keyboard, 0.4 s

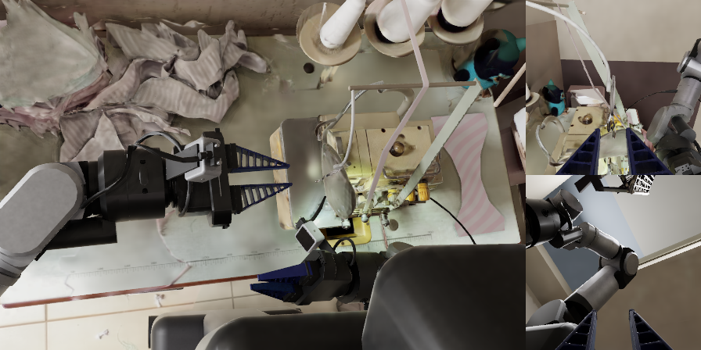R 155 787 -21, -97 -25 5, -24 84 -49, 28. L 156 629 120, 99 0 11, 11 -6 -99, 24. Camera 1012, 20 96 18, 98 -20 0

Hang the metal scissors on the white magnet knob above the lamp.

esc
